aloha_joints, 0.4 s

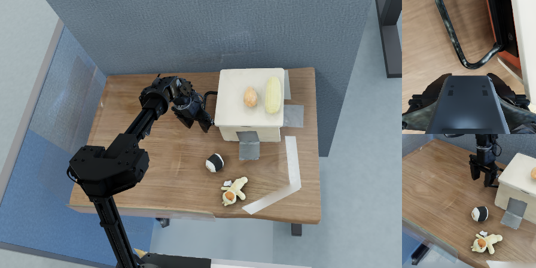R joints 0 28 -1 -6 62 18, 374 -31 65, -2 -13 -99, -28 -95 13, 44. Camera 12 -251 767, 42 26 -87, 15 -97 -21
[-0.005, 0.496, -0.011, -0.111, 1.083, 0.311, 0.78]

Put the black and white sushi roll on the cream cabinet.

[-0.078, 0.325, 0.218, -0.038, 1.017, 0.428, 1.00]
